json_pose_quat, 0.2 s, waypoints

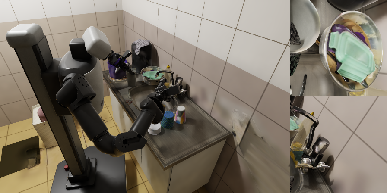R 524 67 266, 56 77 -31, 31 -54 -78, 92. L 315 509 140, 62 29 -73, 35 -93 -7, 12. Camera 228 -883 936, 11 79 -60, 99 -13 0
{"right": {"position": [0.524, 0.067, 0.266], "rotation": [0.478, -0.810, 0.012, -0.341], "gripper": 0.092}, "left": {"position": [0.315, 0.509, 0.140], "rotation": [0.099, -0.917, -0.154, -0.356], "gripper": 0.012}}

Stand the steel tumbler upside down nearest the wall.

{"right": {"position": [0.524, 0.067, 0.265], "rotation": [0.478, -0.810, 0.012, -0.340]}, "left": {"position": [0.315, 0.509, 0.145], "rotation": [0.100, -0.917, -0.157, -0.354], "gripper": 0.000}}
